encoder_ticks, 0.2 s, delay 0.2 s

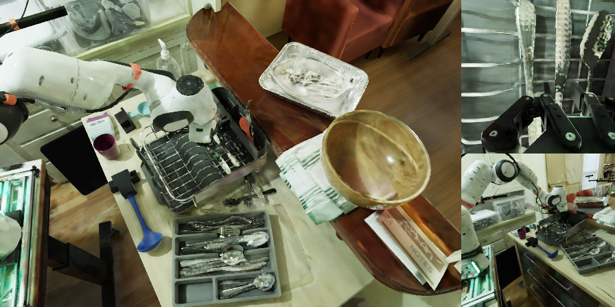R joints 18 46 -8 -89 14 147 73, 741 161 71, 20 10 -97, 92 32 22, 32. Camera 636 -406 960, 13 49 -86, 97 -25 1
2254,2569,1962,1038,2206,3717,2878,32

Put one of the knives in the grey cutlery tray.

2277,2595,1930,1091,2179,3646,2920,32
